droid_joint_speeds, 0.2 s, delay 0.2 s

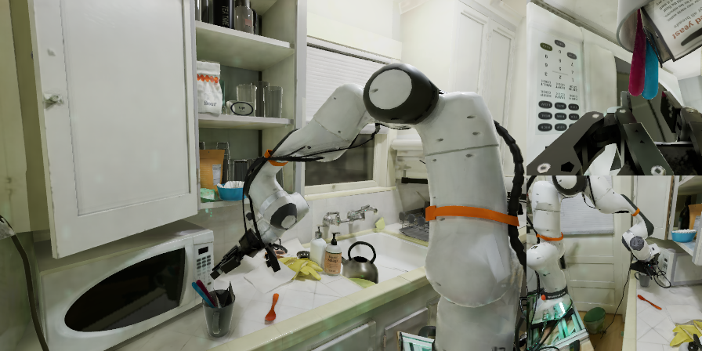R joints -29 10 16 -133 98 148 -125, 606 -68 171, 67 40 -62, -45 89 9, 34. Camera 179 560 541, 39 -91 -10, -92 -39 0

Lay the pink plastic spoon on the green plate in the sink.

[0.03, 0.08, 0.01, 0.07, 0.03, 0.03, -0.04, 0.61]
